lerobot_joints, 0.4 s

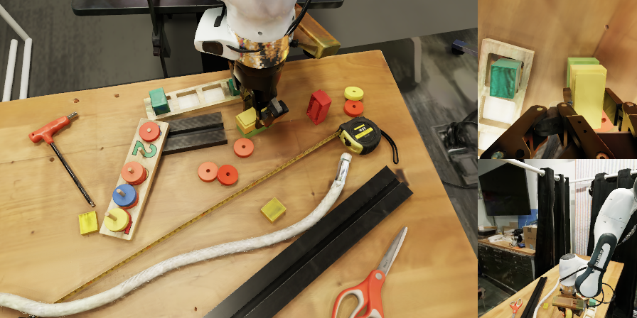R joints -9 29 19 -133 -28 160 92, 494 124 42, 1 1 -100, 84 54 1, 32. Camera 869 92 601, -46 0 -89, 0 100 0
{"j1.pos": -8.7, "j2.pos": 29.3, "j3.pos": 18.8, "j4.pos": -133.1, "j5.pos": -28.1, "j6.pos": 160.1, "j7.pos": 91.5, "grip.pos": 39}

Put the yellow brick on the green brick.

{"j1.pos": -7.9, "j2.pos": 29.0, "j3.pos": 18.5, "j4.pos": -134.4, "j5.pos": -28.3, "j6.pos": 161.1, "j7.pos": 93.1, "grip.pos": 0}
